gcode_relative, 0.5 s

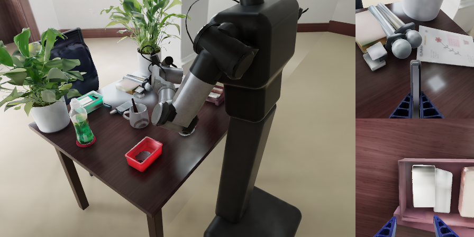R 268 -290 102, 12 19 -98, 16 -97 -17, 42. L 454 -41 183, 65 -57 -50, -56 -81 18, 10. Camera -315 841 843, 47 -63 -62, -81 -59 0

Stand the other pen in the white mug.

T1 G91 G1 X0.0 Y0.0 Z0.0 A0.0 B0.0 C0.0 S41.2
T2 G91 G1 X14.8 Y116.1 Z24.1 A1.4 B-14.6 C11.2 S0.0
